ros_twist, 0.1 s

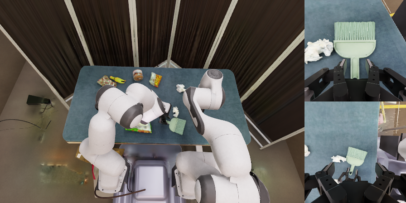R 334 -255 311, 2 -1 -100, -100 -1 -2, 85. L 352 -99 44, -14 -47 -87, -96 28 0, 42. Camera -183 8 1253, 49 1 -87, 6 -100 2

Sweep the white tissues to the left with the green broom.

right_twist: {linear: {x: 0.000, y: 0.000, z: 0.000}, angular: {x: 0.00, y: 0.00, z: 0.00}}
right_gripper: {position: 0.085}
left_twist: {linear: {x: 0.002, y: -0.002, z: -0.010}, angular: {x: 0.00, y: 0.00, z: 0.00}}
left_gripper: {position: 0.042}
